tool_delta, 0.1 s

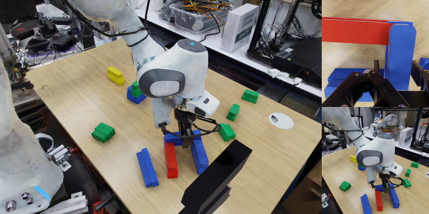R 77 570 461, 1 100 0, -13 0 99, 51. Camera 624, 0 68 74, 100 0 0

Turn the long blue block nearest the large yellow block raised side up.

R502500497500501500501
